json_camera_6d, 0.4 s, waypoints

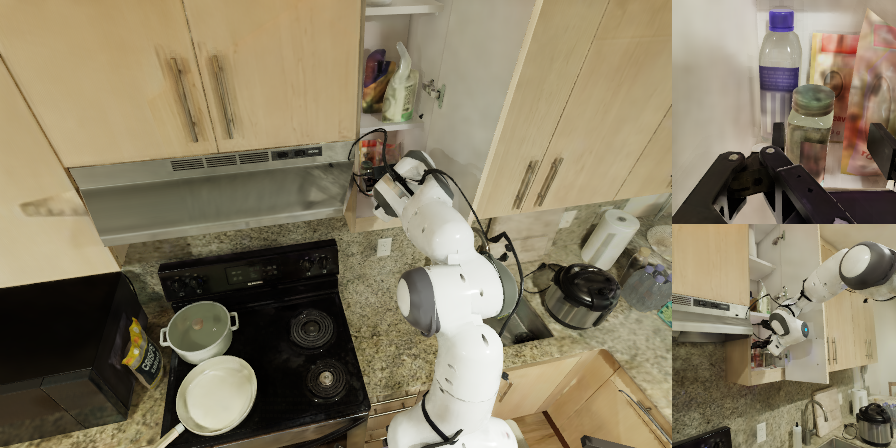R 137 -171 1263, -29 -48 83, 96 -19 22, 63. Camera 1463, 0 -76 -65
{"arm": {"position": [0.137, -0.171, 1.263], "rotation": [-0.051, -0.859, -0.510, 0.956, -0.189, 0.223], "gripper": 0.063}}

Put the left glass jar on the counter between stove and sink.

{"arm": {"position": [0.112, -0.215, 1.333], "rotation": [-0.043, -0.842, -0.537, 0.949, -0.202, 0.240], "gripper": 0.056}}
